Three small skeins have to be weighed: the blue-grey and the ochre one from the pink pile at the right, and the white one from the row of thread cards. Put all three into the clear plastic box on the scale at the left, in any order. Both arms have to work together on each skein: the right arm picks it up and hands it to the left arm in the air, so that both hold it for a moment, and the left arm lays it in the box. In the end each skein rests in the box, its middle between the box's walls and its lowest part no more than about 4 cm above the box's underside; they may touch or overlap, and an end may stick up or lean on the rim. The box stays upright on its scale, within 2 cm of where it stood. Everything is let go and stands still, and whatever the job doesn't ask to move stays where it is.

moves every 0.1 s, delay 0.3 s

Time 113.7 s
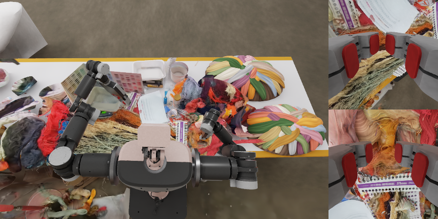C563 R573837373503600509484509402050e599775331 L438805416533594495578470445018e393717363

R505509498e495507490 Le508492500
R502510498500500499500 Le508491500
R502513499 Le508491500
R503514499 Le508492500
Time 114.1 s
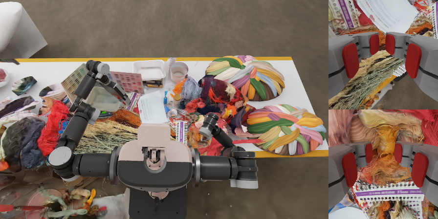C563 R576842371507599511485511402050e600778326 L438805416533594495578470445018e393717363

R503514499500501499500 Le508492500
R502514500e496506491 Le508492500
R502514500500500499500e495506490 Le508492500
R502515499 Le508492500
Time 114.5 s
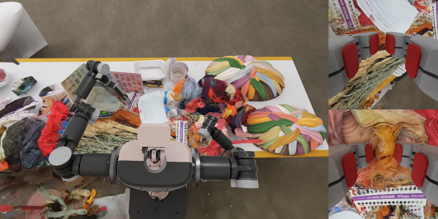C563 R577848372507599511484512402050e601780323 L438805416533594495578470445018e393717363

R502510498 Le508492500
R502507499 Le508492500
R500507501 Le508492500
R501506503504500499490e497506489 Le508492500
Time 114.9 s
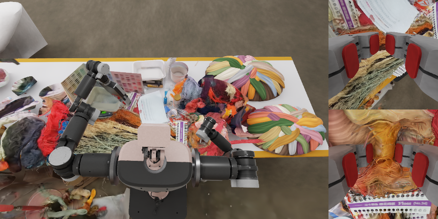C563 R577852372508599511485513402050e600782320 L438805416533594495578470445018e393717363

R502504504508500498490e498509480 Le508492500
R501503502509501498496 Le508491500
R501502501509500498493 Le508492500
R502502500507500499496 Le508492500
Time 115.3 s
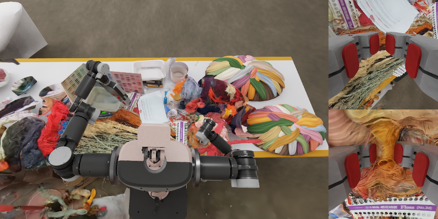C563 R577855374509598518485519403039e601784315 L438805416533594495578470445018e393717363

R502502500506500499500e494508474 Le508492500
R501500499504500499500e487507478 Le508492500
R500500497 Le508491500
R500497499497500501494 Le508491500
